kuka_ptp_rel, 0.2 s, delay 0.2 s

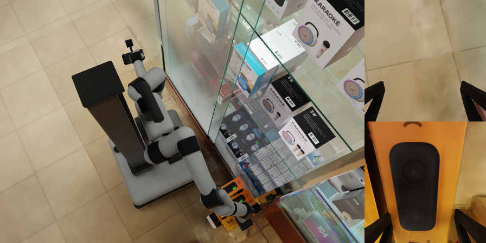R joints -38 76 -75 -69 65 30 -21, 262 -544 -183, -1 0 -100, 11 -99 0, 70. L joints 10 -1 85 -99 7 59 -2, 124 629 -199, 6 57 -82, 99 -10 0, 89. Torso joints 200. Base. Camera -46 -480 1554, 14 31 -94, 90 -43 0

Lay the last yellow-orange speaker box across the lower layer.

R: PTP_REL {A1 -2.09, A2 1.79, A3 -0.66, A4 -1.96, A5 0.00, A6 1.07, A7 0.01}
R: GRIP(71.5)
